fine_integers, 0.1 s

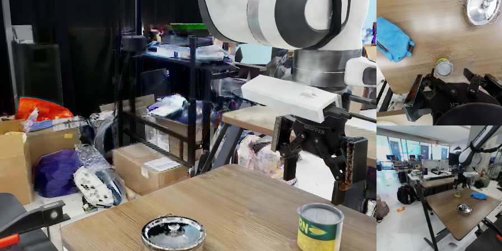R 681 -10 95, -1 2 -100, 3 100 2, 84. Camera 201 -359 378, 56 77 -30, 81 -58 0
68081,-1030,9500,-420,-31312,-256,8382

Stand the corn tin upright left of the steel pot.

68763,-1620,9607,-289,-31417,-28,8382
